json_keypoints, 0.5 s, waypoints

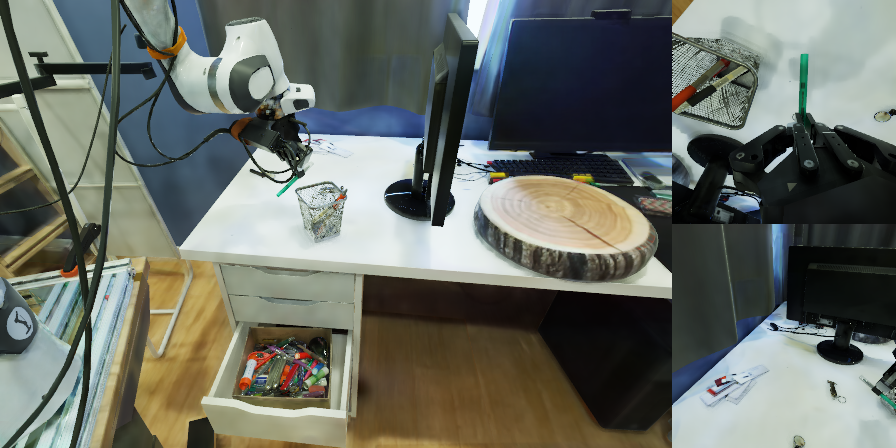R 439 444 113, 24 13 -96, -55 84 -3, 10. Camera 311 -322 500, 23 78 -58, 96 -29 0
{"arm": {"points": [410.1, 429.2, 228.2, 447.6, 431.8, 113.3, 431.2, 456.8, 112.4]}}

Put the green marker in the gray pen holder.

{"arm": {"points": [380.2, 419.2, 266.5, 429.0, 414.1, 156.5, 426.6, 434.3, 156.4]}}
